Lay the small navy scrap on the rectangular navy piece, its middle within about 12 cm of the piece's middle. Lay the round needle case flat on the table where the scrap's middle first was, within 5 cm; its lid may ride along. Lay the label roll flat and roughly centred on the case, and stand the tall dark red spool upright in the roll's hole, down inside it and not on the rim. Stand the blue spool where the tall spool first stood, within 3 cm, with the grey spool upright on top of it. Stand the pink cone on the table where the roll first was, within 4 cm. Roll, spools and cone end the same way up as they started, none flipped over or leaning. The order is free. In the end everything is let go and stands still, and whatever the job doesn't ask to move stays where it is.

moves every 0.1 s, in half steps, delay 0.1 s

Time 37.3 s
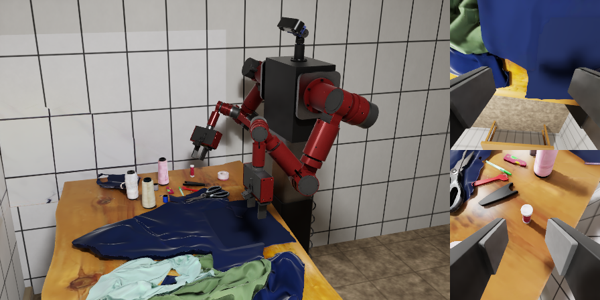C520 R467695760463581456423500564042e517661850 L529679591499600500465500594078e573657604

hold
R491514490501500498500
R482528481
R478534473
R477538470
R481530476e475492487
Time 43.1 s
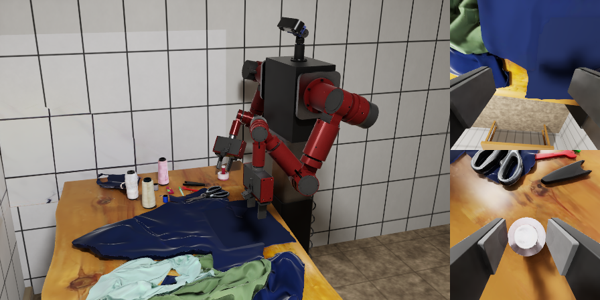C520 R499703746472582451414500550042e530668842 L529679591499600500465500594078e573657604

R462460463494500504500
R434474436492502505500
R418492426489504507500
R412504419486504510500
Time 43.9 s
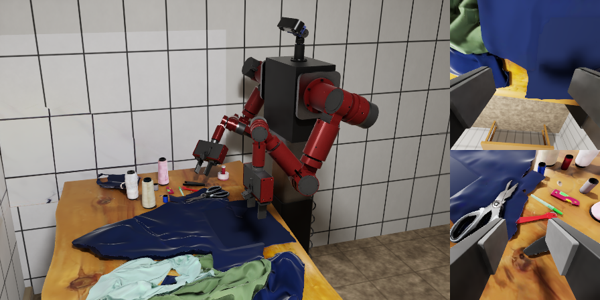C520 R471699719462570440416500554042e516666825 L529679591499600500465500594078e573657604

R412512421486506510500
R414510420487506508500
R425508430491502507500
R435506440494502506500
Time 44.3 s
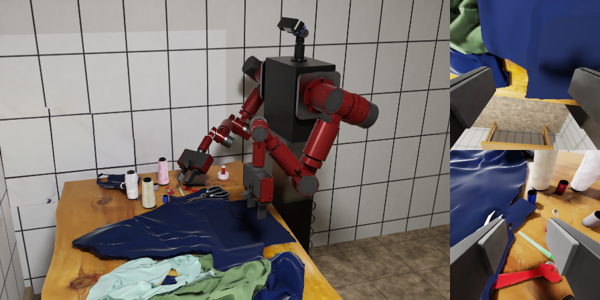C520 R452702703455560434418500557042e511663812 L529679591499600500465500594078e573657604

R454504456
R470502470
R486500486
R495498496
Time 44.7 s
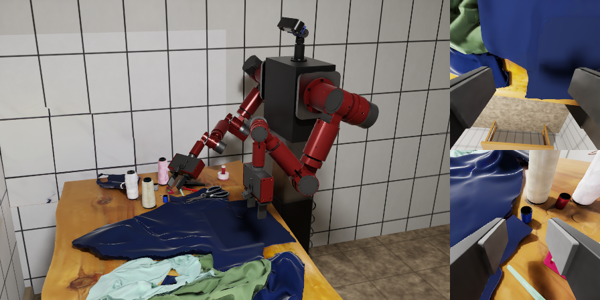C520 R444703695453558433418500558042e507659803 L529679591499600500465500594078e573657604

hold
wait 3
R492508487
R482518472499500502500
R476522461
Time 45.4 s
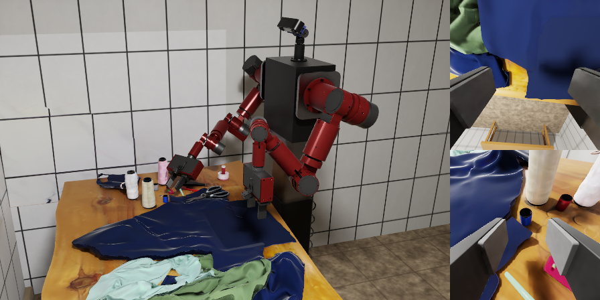C520 R442704692453558433418500557042e507658800 L529679591499600500465500594078e573657604

R473524456
R479518465
R485510476
R491506484
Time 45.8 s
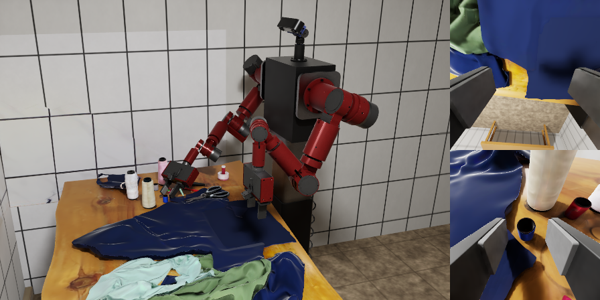C520 R437709685453557433418500557042e507653788 L529679591499600500465500594078e573657604

R493504489
R496502494500500500474
R499500497500500500474
R500500500500500500489
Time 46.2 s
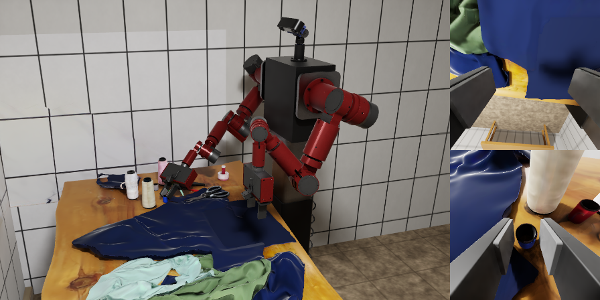C520 R436710683453557433418500558024e508651784 L529679591499600500465500594078e573657604

R500500500500500500495
hold
hold
R500484500500500500506
R500468500
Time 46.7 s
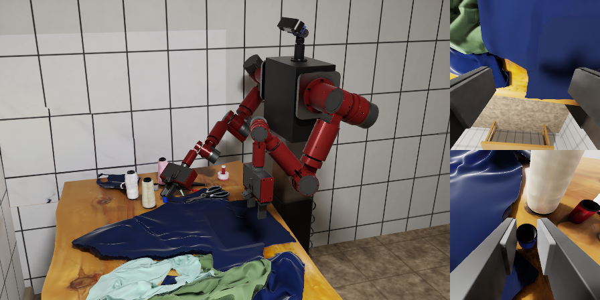C520 R436709683453558433418500557021e507651784 L529679591499600500465500594078e573657604

R497454501
R497446501
R497466501
R498490499
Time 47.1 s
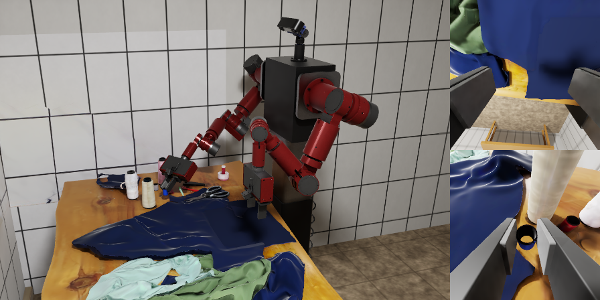C520 R436700683453558433418500557021e504651789 L529679591499600500465500594078e573657604

hold
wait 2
R514500520
R528500540500502500500
R544506571498508499500
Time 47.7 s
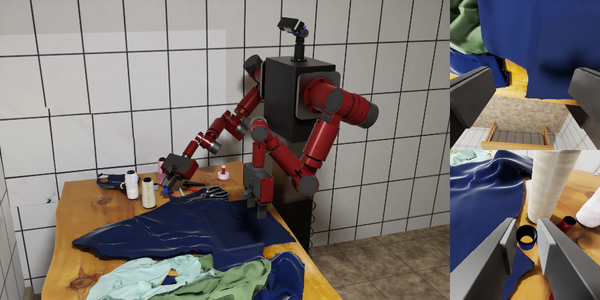C520 R438699686453557433418499558021e505654793 L529679591499600500465500594078e573657604

R558506591498512499500
R551508612501512498500
R539508621501514498500
R510508625501514498500
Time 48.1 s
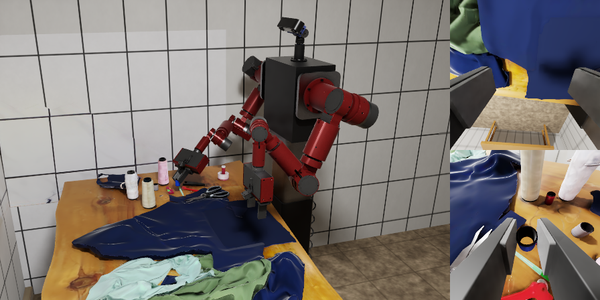C520 R448699706447557437423499564021e513664812 L529679591499600500465500594078e573657604

R488508626499512497500
R475518614500510500500e532508582
R473532603502508501500e530504569
R486540563
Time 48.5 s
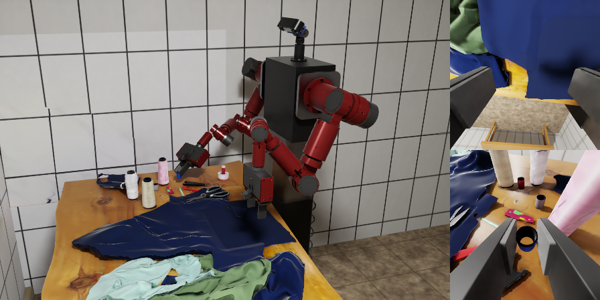C520 R446701730442557441429500570021e520668829 L529679591499600500465500594078e573657604

R494542528
R499532508
R501522503
R502512501
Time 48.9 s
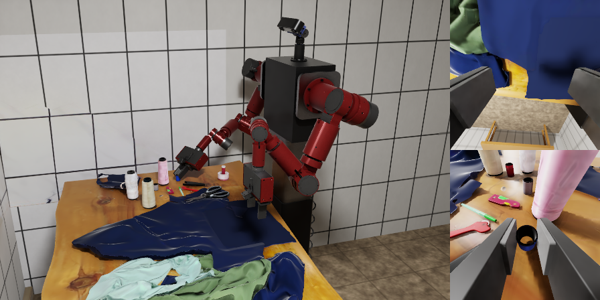C520 R444708736442557442429500571021e523668834 L529679591499600500465500594078e573657604

R500508500
R500504500500500500522
R500502500500500500522
R500502500500500500509
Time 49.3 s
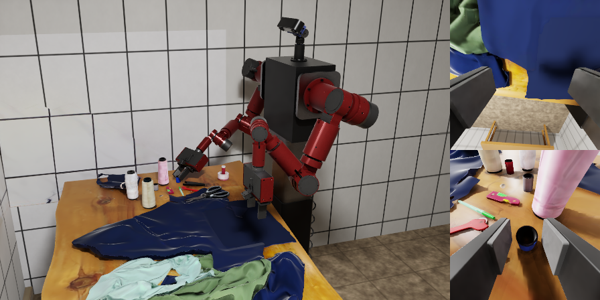C520 R444710736442557442429500571038e523668833 L529679591499600500465500594078e573657604

hold
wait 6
R500476500
R500452500
R495420502507498492510
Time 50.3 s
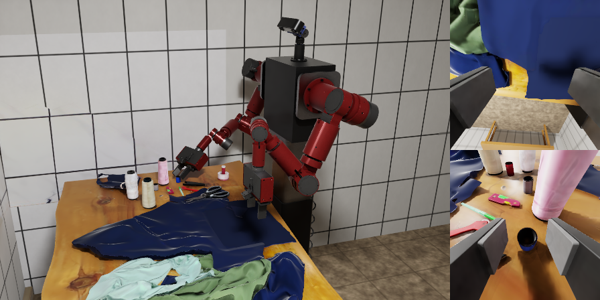C520 R444707736442557442430500571043e521667833 L529679591499600500465500594078e573657604

R492398504514498486510
R477396504513498488517
R468410507512500490514
R462446512506500496500
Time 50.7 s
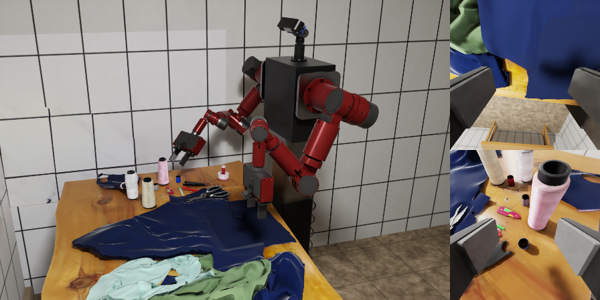C520 R442689738449569449430501571065e508661833 L529679591499600500465500594078e573657604

R462480510503498499500
R478498509
R490496503
hold
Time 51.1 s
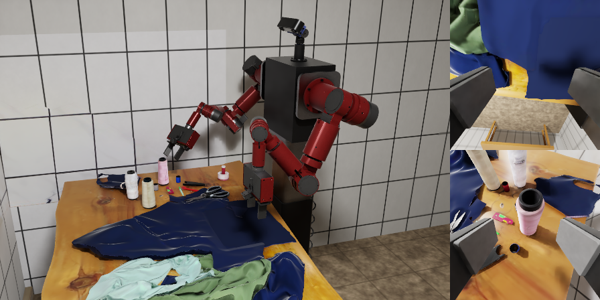C520 R437684739451571450429500571067e501657831 L529679591499600500465500594078e573657604

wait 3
R486510491
R473520482
R467528473
R465532468
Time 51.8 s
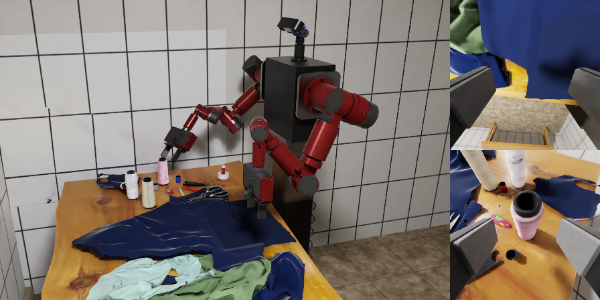C520 R432687737450571450429500571067e499656829 L529679591499600500465500594078e573657604

R474524473e480484484
R482516481e479484492
R486510491
R492508493
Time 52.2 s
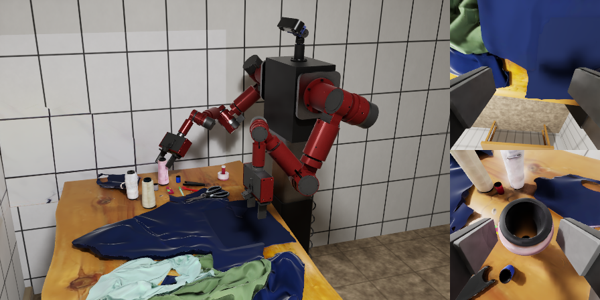C520 R427692732450571450429500570067e496654825 L529679591499600500465500594078e573657604

R496504494500500500471
R499500497499500502471
R501500498499500502487
R502502501500500500494
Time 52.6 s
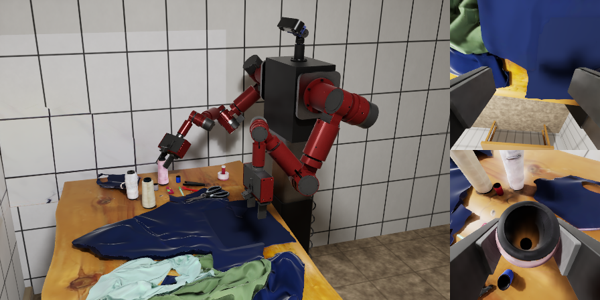C520 R426693731450570450429500570045e496654824 L529679591499600500465500594078e573657604

R502500501499500497494e494494504
R502500501499500497494
R499484502500502500504
R500468500
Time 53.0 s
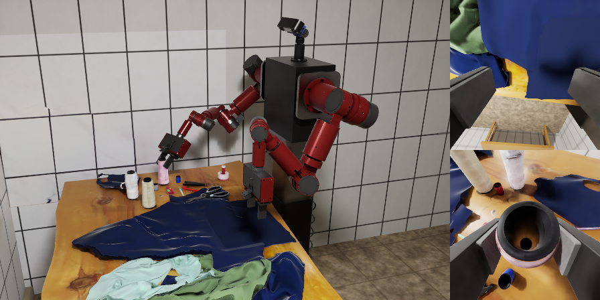C520 R427692731450571450429500571044e495653825 L529679591499600500465500594078e573657604

R499452497
R499444497
R499464497
R501488498e489488507
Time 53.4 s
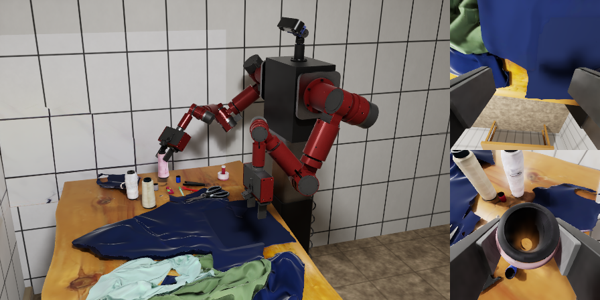C520 R427684731450571450430500571044e493651824 L529679591499600500465500594078e573657604

R502500501e493492508
hold
hold
hold
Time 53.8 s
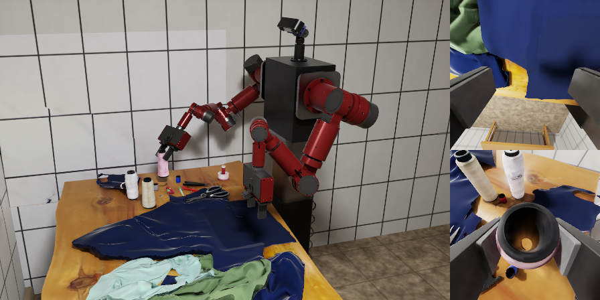C520 R427683731450571450430500571044e492650825 L529679591499600500465500594078e573657604

R503488480500500500506
R506478460
R510474427
R514476403
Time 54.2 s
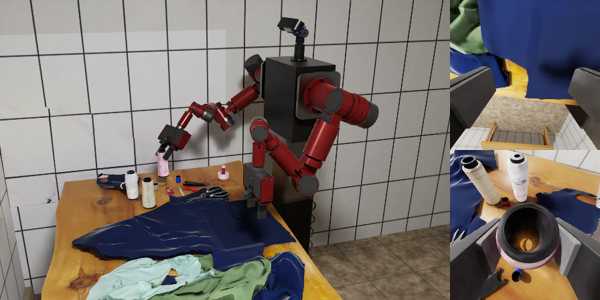C520 R427680725450571450430500571044e491648819 L529679591499600500465500594078e573657604

R518492385
R520510382
R517536406
R514554433e537508435
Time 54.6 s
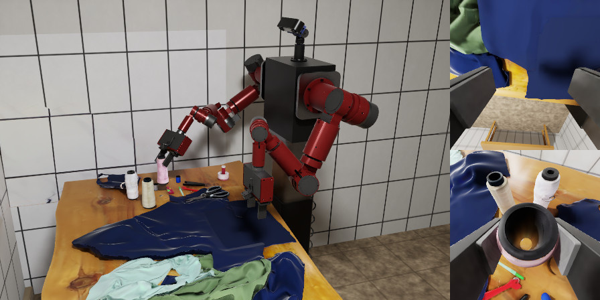C520 R430681703450570450430500571044e491645801 L529679591499600500465500594078e573657604

R508552467e533516461
R509542486
R503528499
R502520501
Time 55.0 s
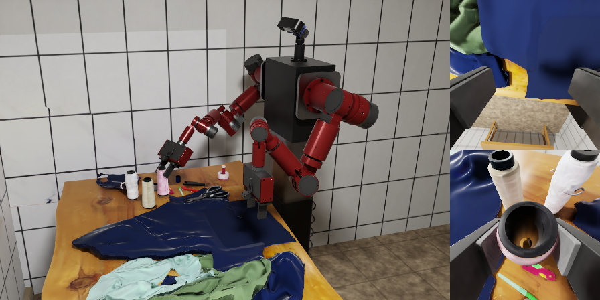C520 R431690697450570450430500571044e496647793 L529679591499600500465500594078e573657604

R500512500
R500508500
R502504501500500500523
R502502501500500500523
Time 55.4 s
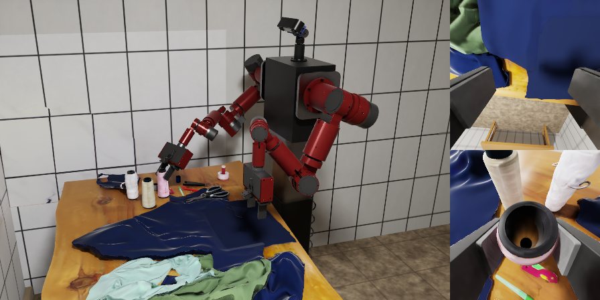C520 R431693697450571450430500571051e497647793 L529679591499600500465500594078e573657604

R500500500500500500509
hold
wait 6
R500476500
R500452500
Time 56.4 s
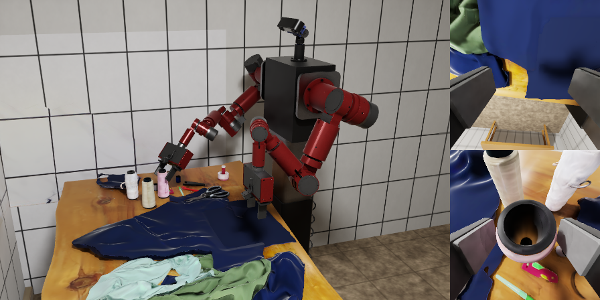C520 R432692697450571450430500571067e496647793 L529679591499600500465500594078e573657604

R496426518
R495410537
R489448572500498500489
R484490603500498500489e502534584
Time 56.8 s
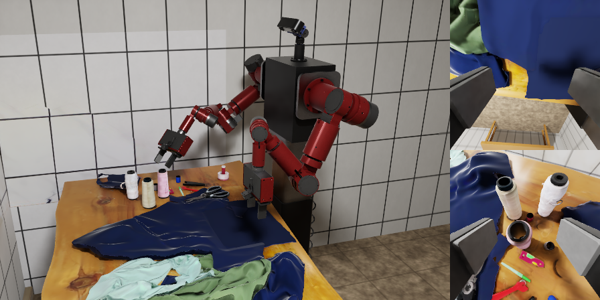C520 R431678703450571450429500571064e493646798 L529679591499600500465500594078e573657604

R486556591500502500486e524548575
R493604559498502499489
R498610542503500499492
R500598530503500499494
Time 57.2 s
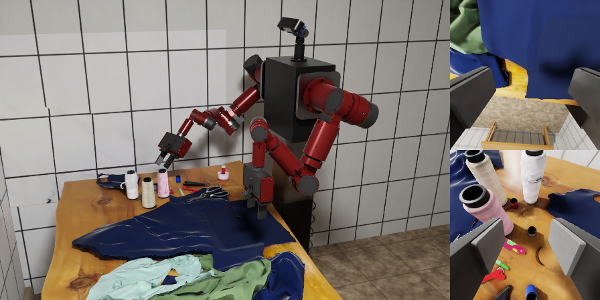C520 R429689718450570449429500570048e496653812 L529679591499600500465500594078e573657604

R500570517
R502548513
R502522507
R501508503
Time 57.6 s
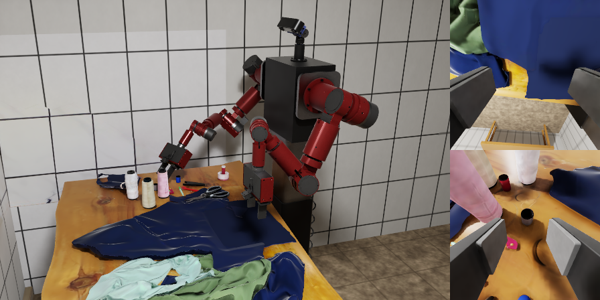C520 R428702721450570450429500570044e500657814 L529679591499600500465500594078e573657604

hold
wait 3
R489512490
R478522479
R472526471
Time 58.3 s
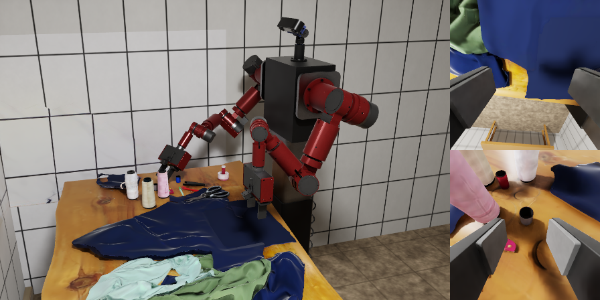C520 R427705720450571450429500571044e500656812 L529679591499600500465500594078e573657604

R469530468
R475522474
R482514481
R488510485
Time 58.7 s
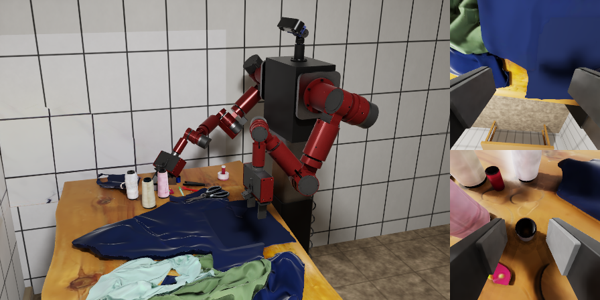C520 R421710715450571450429500571044e498653804 L529679591499600500465500594078e573657604

R493506489e487484489
R496502494500500500473e488488498
R494500504502500501473
R499500502500500500488
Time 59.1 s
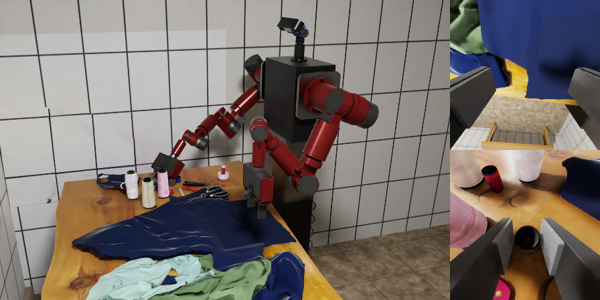C520 R420711713450571450429500571022e497651802 L529679591499600500465500594078e573657604

R500500500500500500495
hold
hold
R500484500500500500506
R500468500
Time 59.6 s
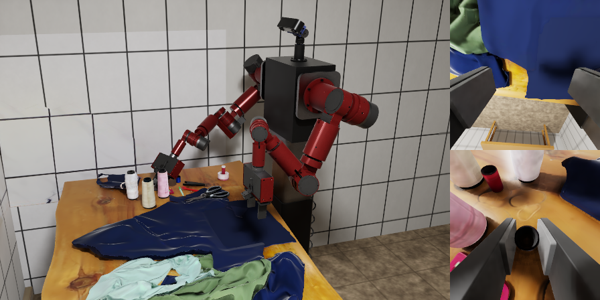C520 R420711713450571450429500571021e496651802 L529679591499600500465500594078e573657604

R498454499
R498444499
R497466501
R497490501
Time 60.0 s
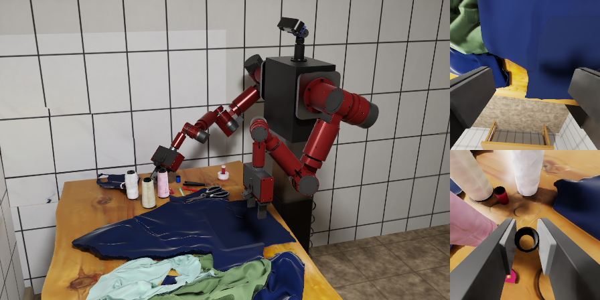C520 R420702713450571450429500570021e494649804 L529679591499600500465500594078e573657604

hold
hold
R516486514
R531470531
R556474557
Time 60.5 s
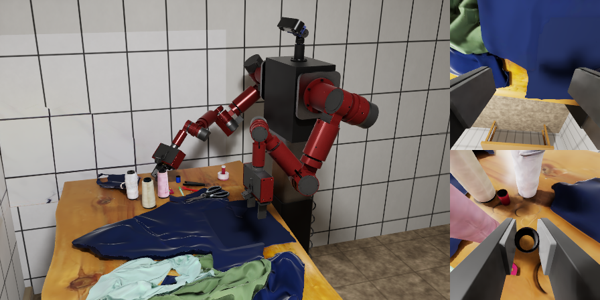C520 R422699715450571450429500570021e495651808 L529679591499600500465500594078e573657604

R577480575
R580504578
R573524573
R553530553
